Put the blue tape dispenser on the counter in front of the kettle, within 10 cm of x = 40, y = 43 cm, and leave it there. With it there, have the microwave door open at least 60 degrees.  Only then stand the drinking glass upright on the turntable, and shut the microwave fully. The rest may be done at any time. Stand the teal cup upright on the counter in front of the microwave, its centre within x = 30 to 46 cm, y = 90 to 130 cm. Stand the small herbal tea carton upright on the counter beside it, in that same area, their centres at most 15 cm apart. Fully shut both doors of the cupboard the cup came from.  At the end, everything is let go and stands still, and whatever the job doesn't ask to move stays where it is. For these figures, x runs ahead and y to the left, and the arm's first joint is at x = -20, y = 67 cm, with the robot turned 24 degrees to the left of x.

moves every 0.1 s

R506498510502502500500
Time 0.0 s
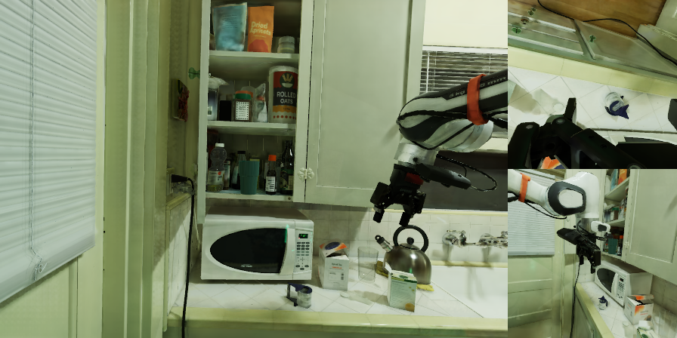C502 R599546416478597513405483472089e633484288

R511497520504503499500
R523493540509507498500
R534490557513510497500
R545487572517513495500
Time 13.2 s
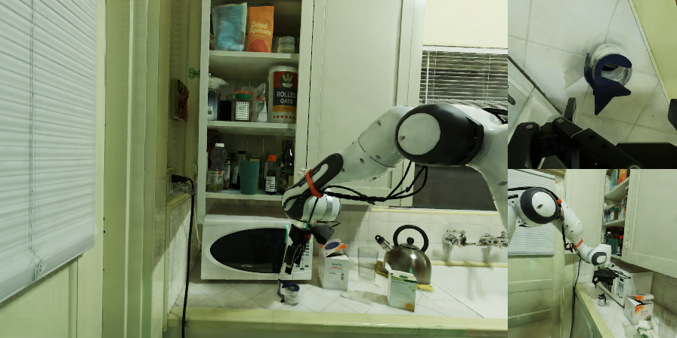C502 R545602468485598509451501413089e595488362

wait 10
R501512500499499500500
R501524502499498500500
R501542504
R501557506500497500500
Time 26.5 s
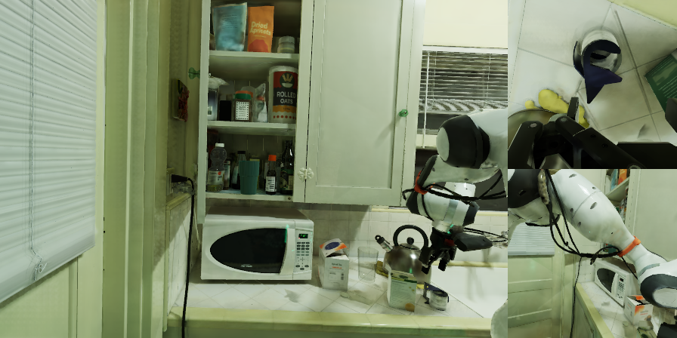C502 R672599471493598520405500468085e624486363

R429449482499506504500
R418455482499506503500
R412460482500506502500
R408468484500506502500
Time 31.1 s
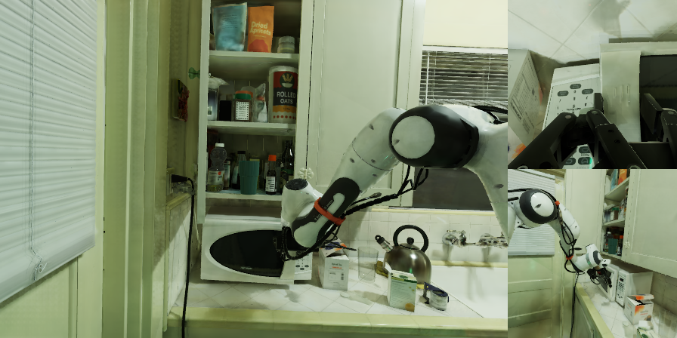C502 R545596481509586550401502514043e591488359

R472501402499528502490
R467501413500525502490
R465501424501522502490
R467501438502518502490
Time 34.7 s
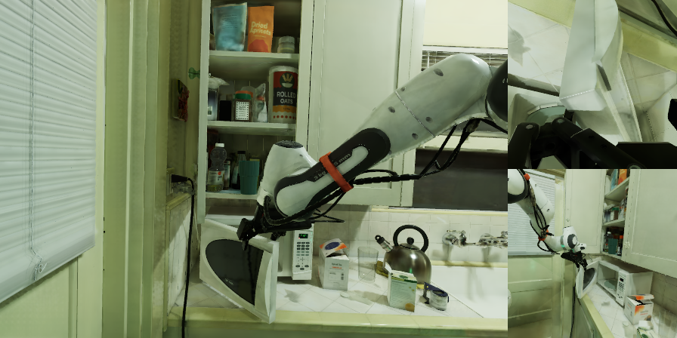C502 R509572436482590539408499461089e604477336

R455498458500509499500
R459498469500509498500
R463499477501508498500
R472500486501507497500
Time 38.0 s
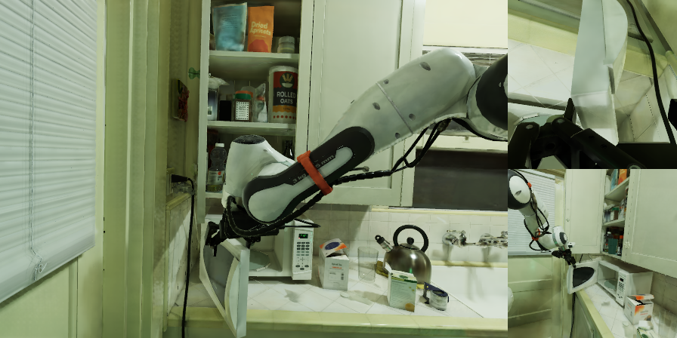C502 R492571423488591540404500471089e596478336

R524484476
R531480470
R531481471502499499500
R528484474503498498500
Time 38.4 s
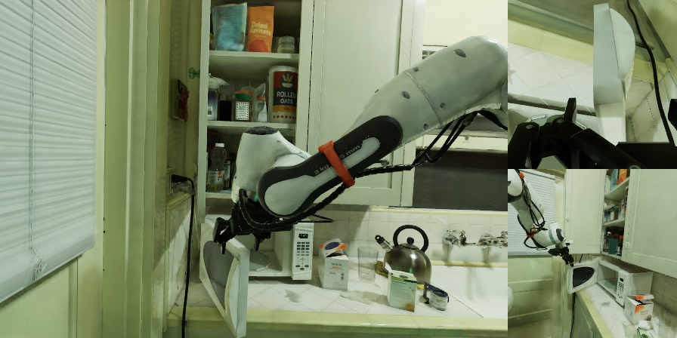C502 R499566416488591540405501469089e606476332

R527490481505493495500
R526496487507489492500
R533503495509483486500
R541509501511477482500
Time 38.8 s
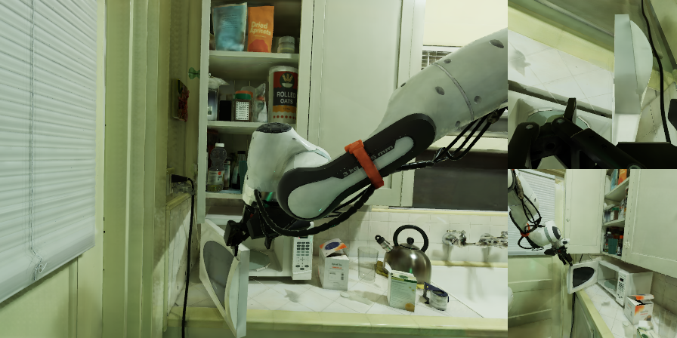C502 R506565412490589544408509462089e613475328

R551514510512473477500
R560518518513471474500
R567520526512471472500
R569521531511472470500
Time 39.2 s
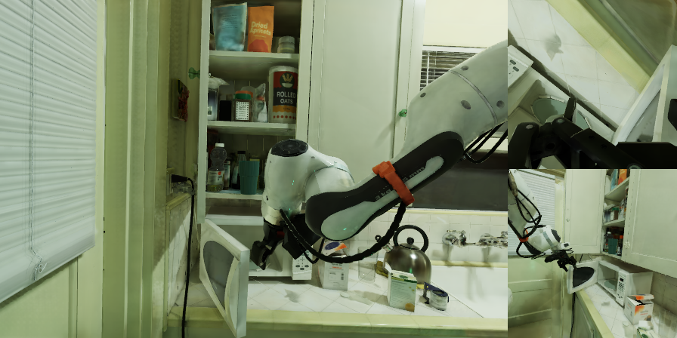C502 R525571417501584555430540440089e620475326

R569519535509472469500
R567518537508473468500
R566516541506473467500
R565514543505474466500
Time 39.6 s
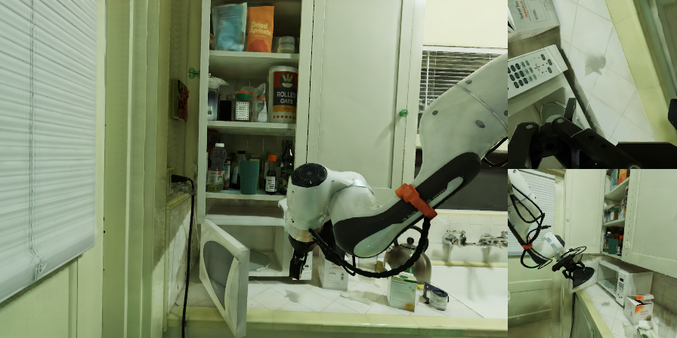C502 R547578428514576563465563431089e623475325

R565512546504475465500
R565511548503475464500
R565510550501476464500
R565510553500476464500
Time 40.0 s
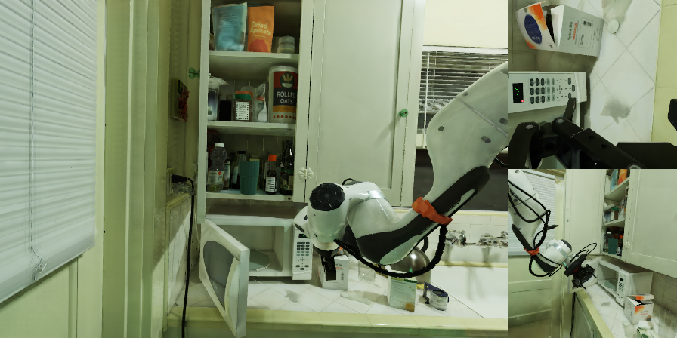C502 R568580441525566571507572431089e624475326

R565510555498476464500
R565510556497476464500
R566510558495475464500
R566509560493475464500
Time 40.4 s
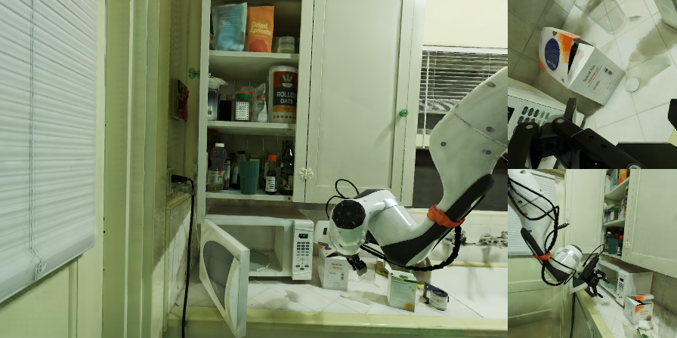C502 R587581453531557576543563435089e622475328

R566509563491474465500
R567510564490474465500
R564512563489474467500
R561514561488475469500
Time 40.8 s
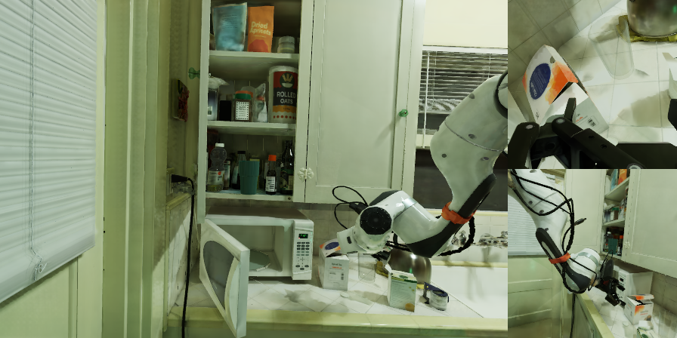C502 R612582471531551580579534448089e619476337

R550516555487478473500
R541518551487480476500
R528520544488483481500
R519521539489486485500
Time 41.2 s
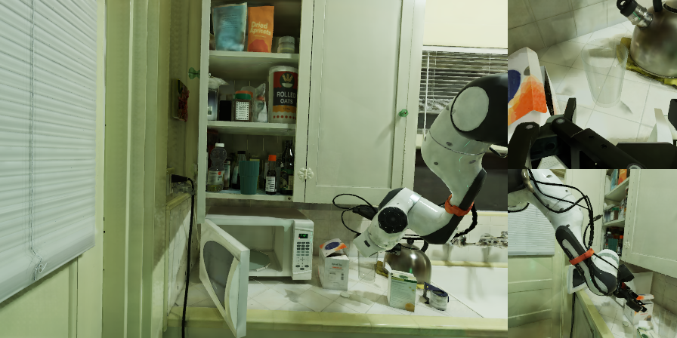C502 R625584482529551581592509461089e614479348

R514525539491490490500
R512527540493493494500
R509526536495495497500
R506526532496497500500
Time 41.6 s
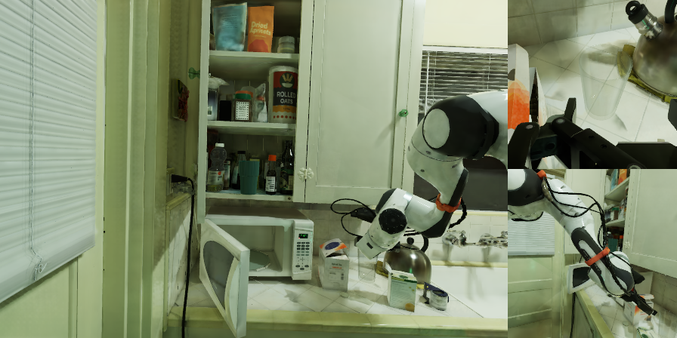C502 R629587491528551581594500467089e609483357

R502522523496498501500
R500518515496499502500
R499514509496499502500
R498512506497499503500
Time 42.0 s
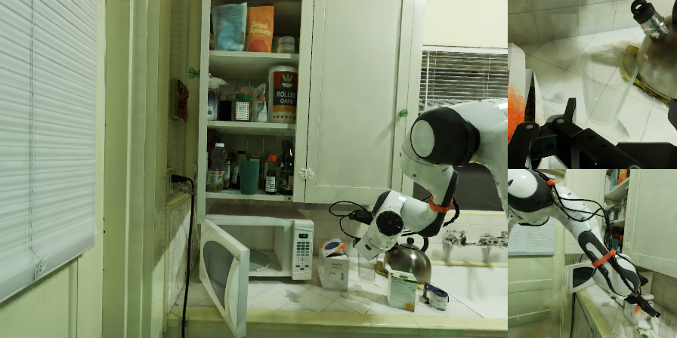C502 R630590495528552581595499468089e608486362

R499510504497499503500
R499510504497499503500
R500509504497500502500
R500507503
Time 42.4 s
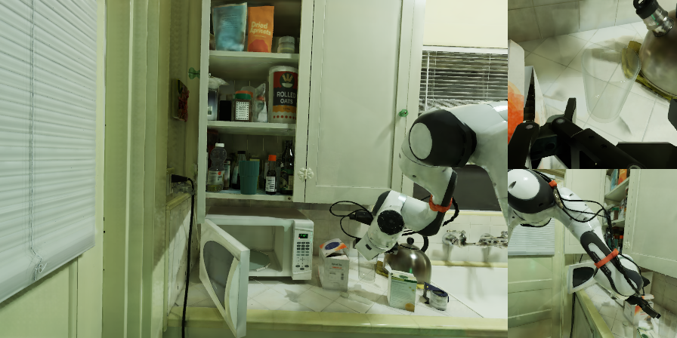C502 R630591495527554580595500469089e608486364

R499505502
R498502501
hold
hold
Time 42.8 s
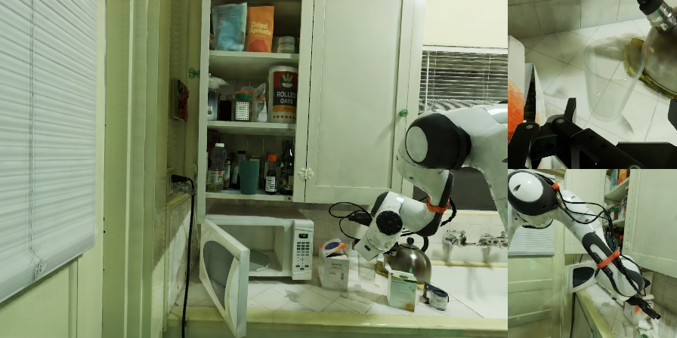C502 R629593496526555579595500469089e607487365

R500498499
R501498498
R501498498
R501498498
R501499498
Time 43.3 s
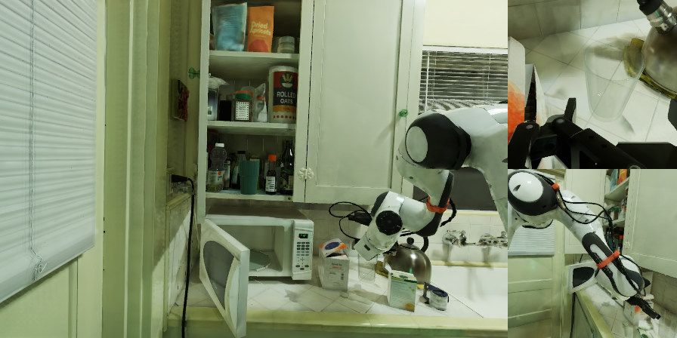C502 R629593496526555579595500468089e607487365

R501499498
R501499498
R501499498
R501499498
R501499498
R501499498
R500499498
R500499498
R500499498
hold
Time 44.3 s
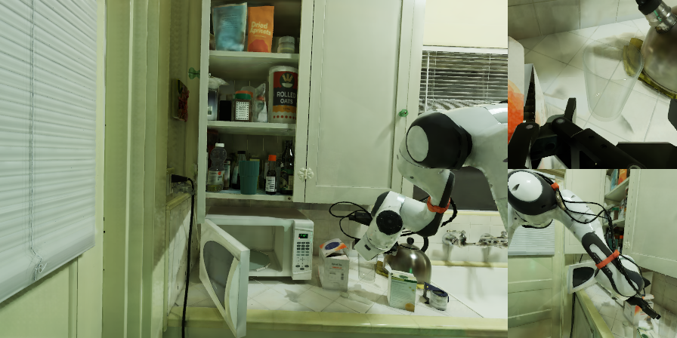C502 R629592496526555579595500468089e607487365

hold
hold
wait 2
R503504510
R506508519
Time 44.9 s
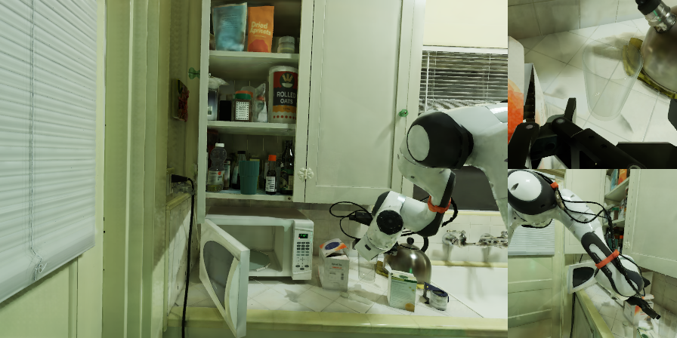C502 R629592496526555579595500468089e607487365

R510515533
R513523546
R513534552
R511544554
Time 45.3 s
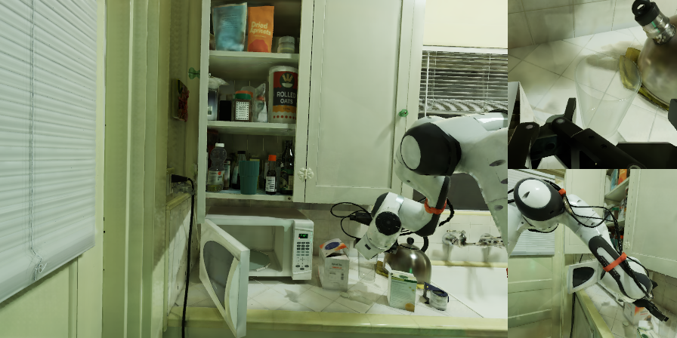C502 R634594504529553580594499467089e608492372

R508547550
R505547546499498502500
R502540538499498502500
R501533531499498503500
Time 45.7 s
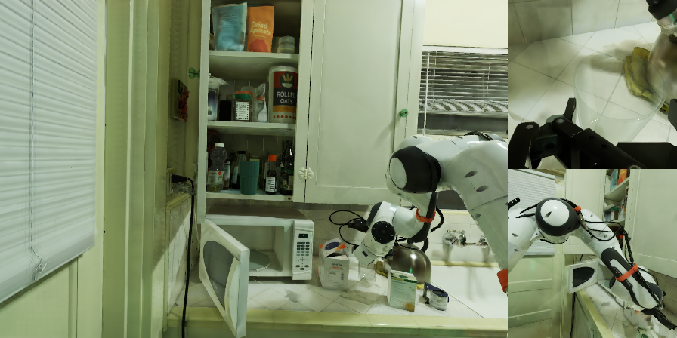C502 R637604514529553580594498467089e609501382

R499523522499498503500
R498517516499498503500
R497513511499498503460
R495511508499498503460
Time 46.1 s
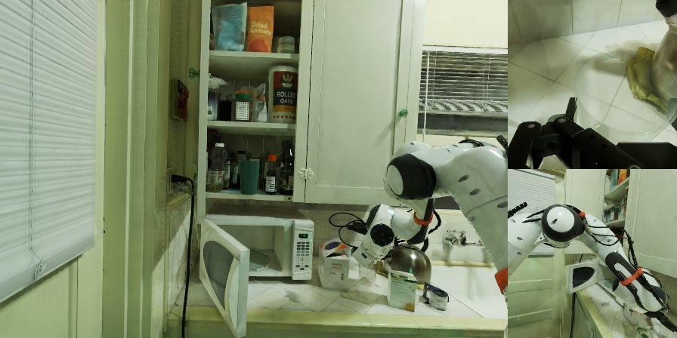C502 R638606517529553580594498467087e609505385

R495511507499499503460
R496512506499499503460
R496512506499499502460e505509508
R497512504499499502460
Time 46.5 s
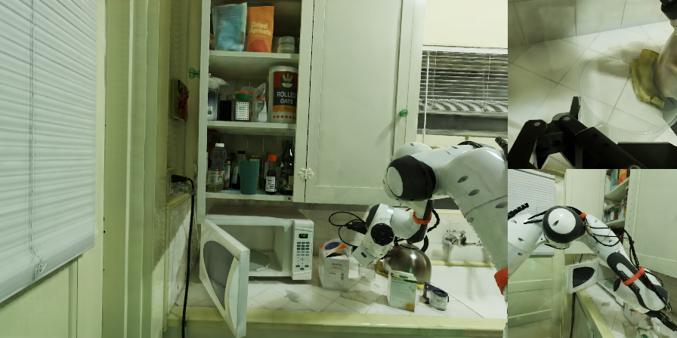C502 R637606519527553580595499468081e610506386

R497502500
R497493496
R496487494
R497482494
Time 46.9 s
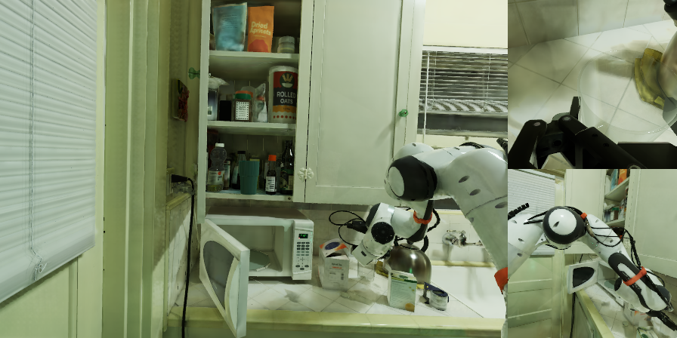C502 R637606519526555580595501469081e611506386

R498482494
R499482495
R499482497
R499482497
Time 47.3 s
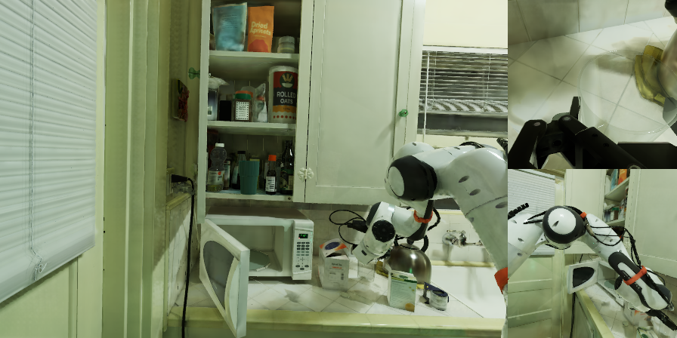C502 R637606518525556579595501469081e611505386

R499482498
R499484497
R500488496
R501494495
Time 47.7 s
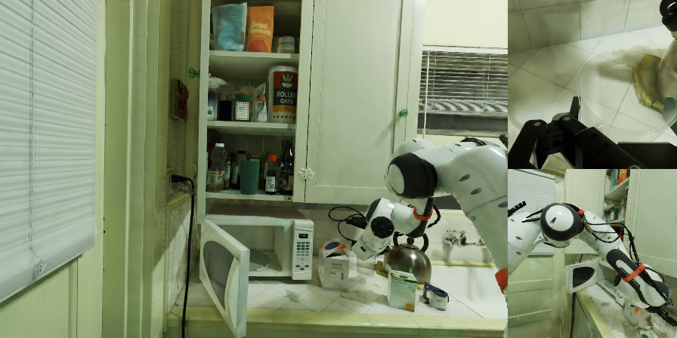C502 R636602519526555580595500469081e610504385

R502499496
R502502498
R501503500
R500502502
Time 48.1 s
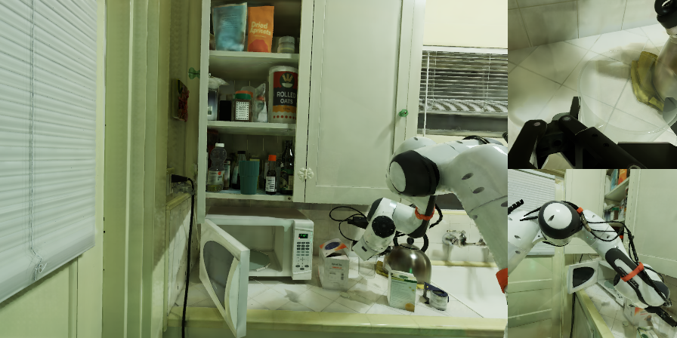C502 R637601517526555579595500469081e610503384

R500500503
R500499504
R500499504
R500500503
R500500503
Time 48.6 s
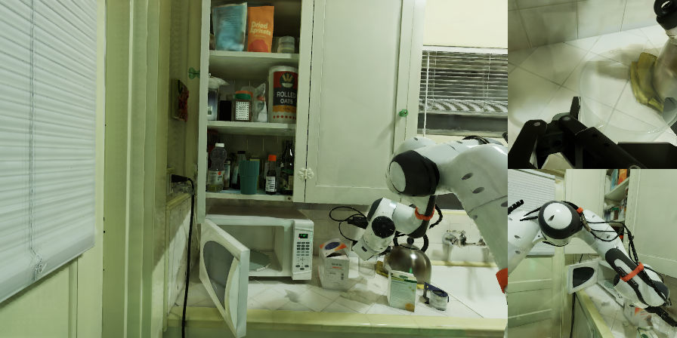C502 R637601517526555579595500469081e610503384

R499501502
R499501502
R499501502
R499501502
R500501501
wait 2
R497493493
R494485486500498500490
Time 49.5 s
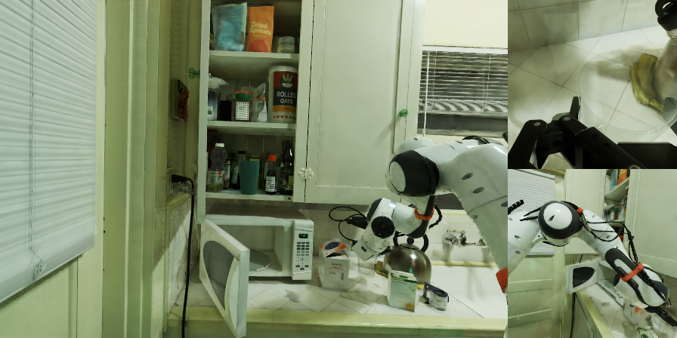C502 R636601518526554580595500469081e610502383

R487468469500495500490
R481452452500492500490
R473438435500489500490
R466429423500488501490
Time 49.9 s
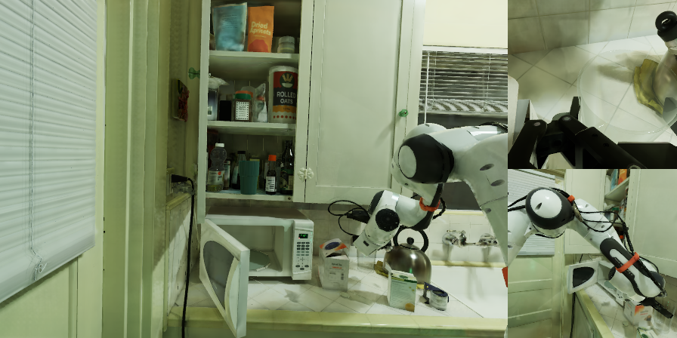C502 R631591510521554582597499476081e611494374

R457430415500487502490
R450434411499485501490
R444445413499484501490
R441455417499483501490
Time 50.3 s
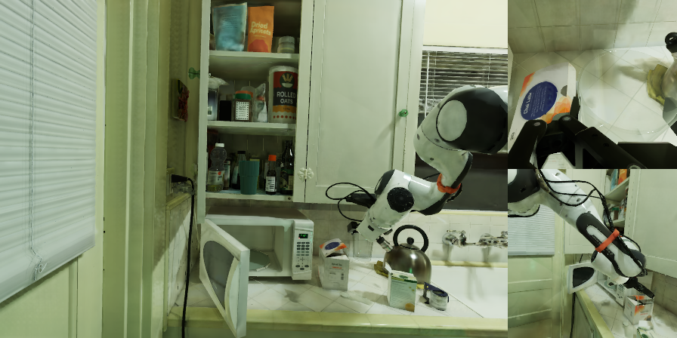C502 R616572491509553584599499490081e615480352

R437468425499484501490
R434477433499485501490
R428488443499486501490
R424497451499486500490
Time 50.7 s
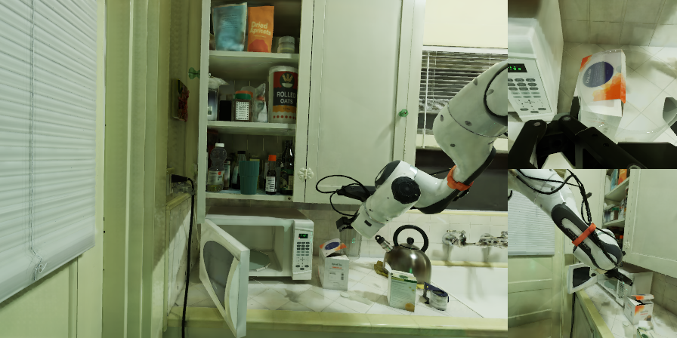C502 R596565475496554584600500505081e617476336

R418507463499487500490
R414514472500488500490
R412522484500490500490
R411528493500492500490
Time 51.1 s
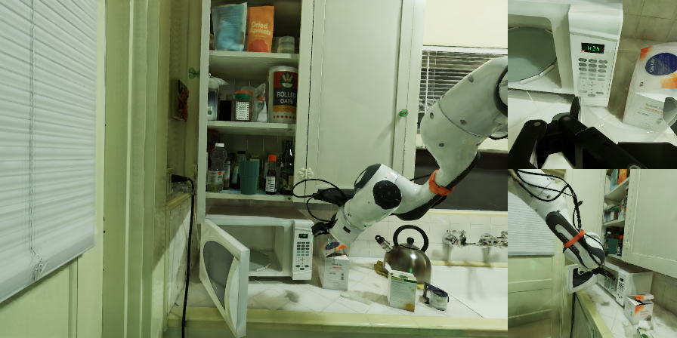C502 R569568467485554583598500518081e614475334

R412534503499494500490
R412539512499495500490
R411539522499496500490
R410538529499497500490
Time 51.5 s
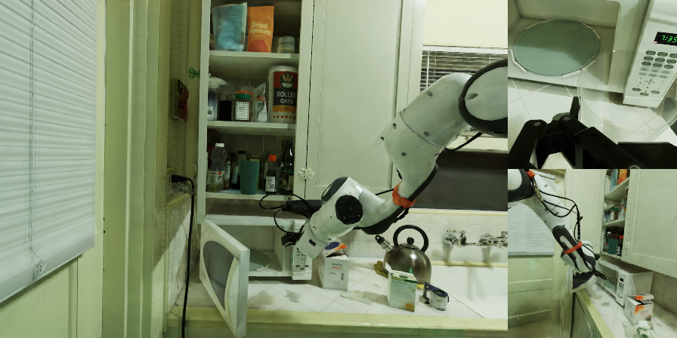C502 R547577467481553582597500523081e607478342

R415535534
R420532536
R431526538499500500490
R441520538
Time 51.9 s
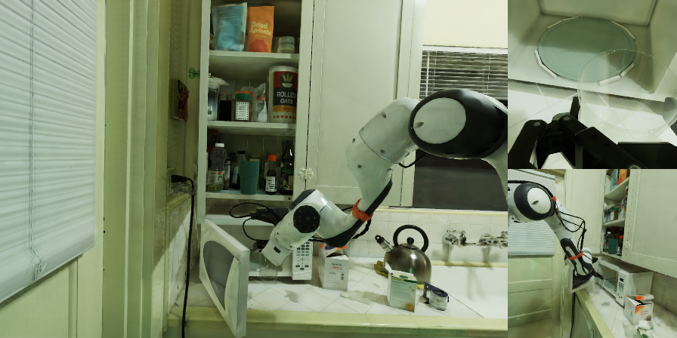C502 R522587475481554582597499523081e595486357

R453514541499501500490
R462509544
R471506552
R476505559
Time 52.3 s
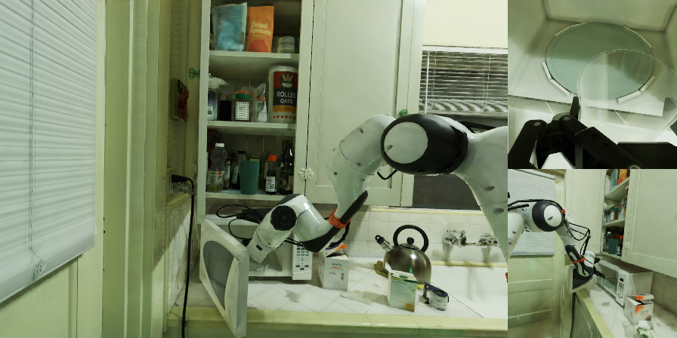C502 R512589487483555582598499521081e588494367

R479505566
R479506570
R478507566500497502490
R477508562500496502490
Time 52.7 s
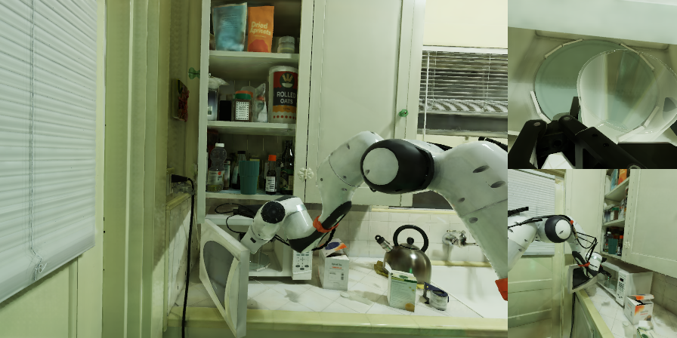C502 R510589504486555582598498518081e584504376

R477511551500496503490
R478514543500496503490
R480516532500496503490
R482516525500495503490
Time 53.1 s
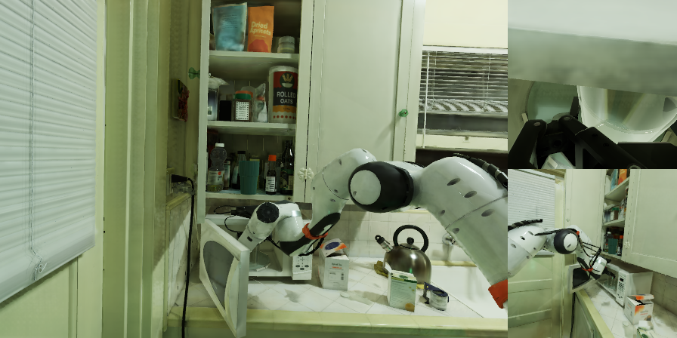C502 R507593516486555582598498518081e583515384

R485511516500496503490
R487506510500496503490
R489505505500496503490
R490505502499496502490
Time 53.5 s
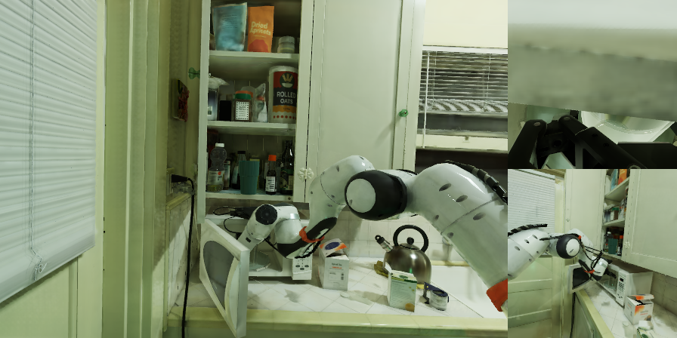C502 R505594519486554583598498519081e582519386

R491504501499496502490
R491504500499496502490
R493504500499497502490
R495504500
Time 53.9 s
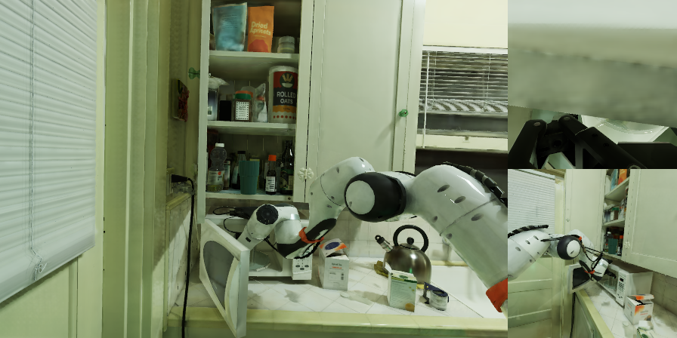C502 R504594519483554582598499521081e582520387

R497504499
R499504499
R500504498
R500504498
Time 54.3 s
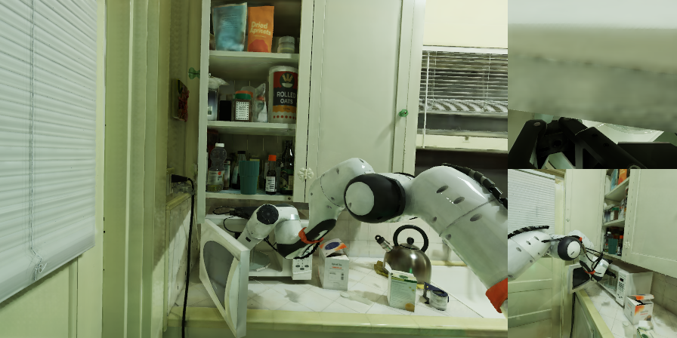C502 R503594520482554582598500522081e582521387

R500504498
R500504498500500500514
R500504498500500500509
R500505498500500500509
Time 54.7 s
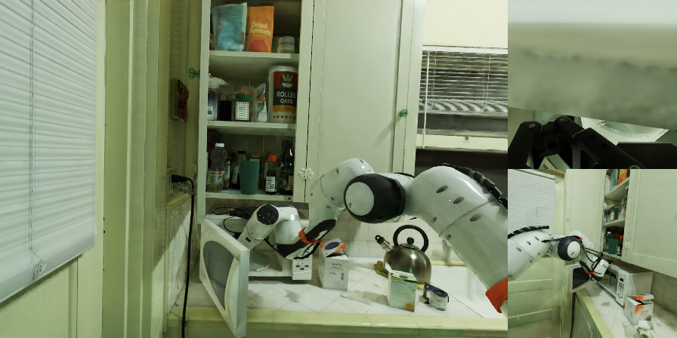C502 R503595519481555582597500522087e582521387

R501504499
R504498490
R506493480
R510491465
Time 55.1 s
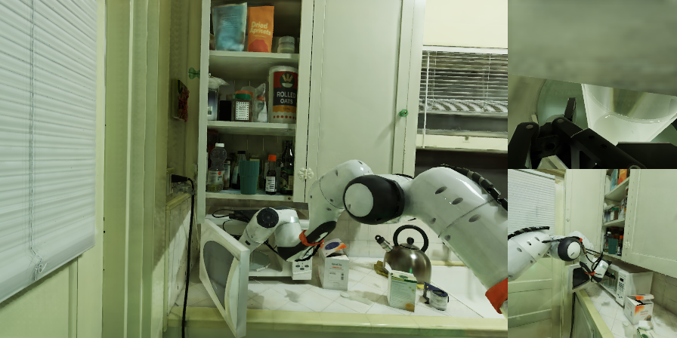C502 R502598517480555581597501523089e582520387

R515488452
R521484439
R526480431
R529479432500503499500
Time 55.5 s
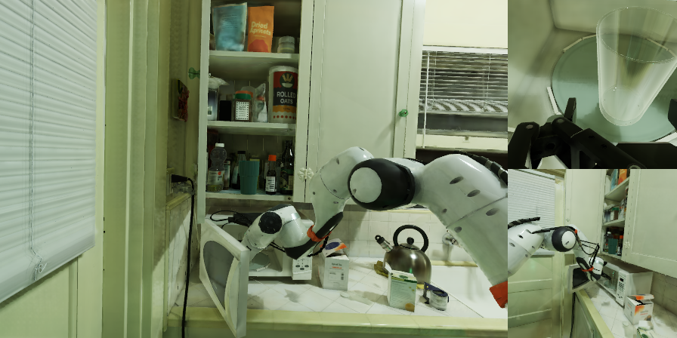C502 R502597503478555581597501525089e582511380

R531479437500504499500
R530481450501504498500
R528484462502504498500
R524486476503504498500
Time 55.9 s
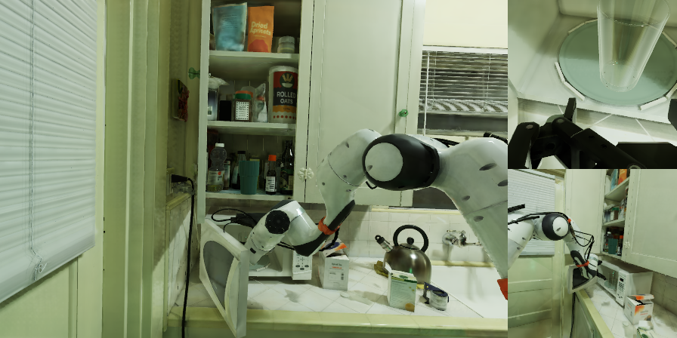C502 R506595490478557579597502525089e584500372

R520488486503504498500
R517488493504504498500
R514488497504504499500
R512488498504503499500
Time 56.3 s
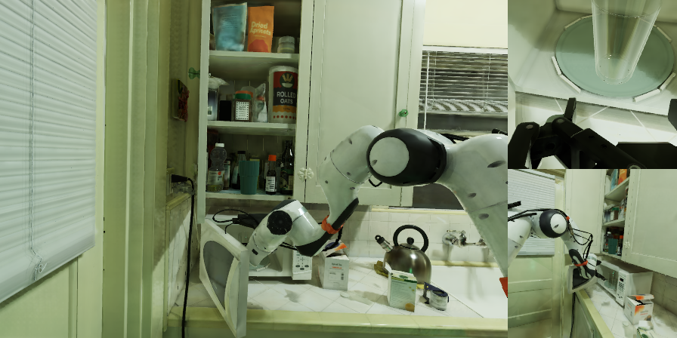C502 R508595488479557580597501524089e585498370

R511487498504503499500
R510488498503502499500
R507491498
R504495498
